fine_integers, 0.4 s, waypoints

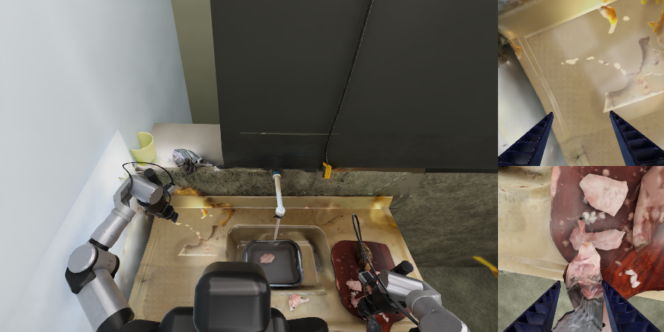R 159 -511 81, 9 6 -99, 21 -98 -4, 53. L 503 291 169, 23 -7 -97, -33 -94 -1, 76. Camera -91 -46 1123, 69 -2 -72, -1 -100 2
15863,-51145,8070,-30720,-3293,-1419,5332,50268,29081,16903,30422,-5162,3686,7600

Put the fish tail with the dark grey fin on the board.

13905,-57548,5710,-31030,-3077,-2669,4326,50266,29077,16900,30415,-5179,3686,7572
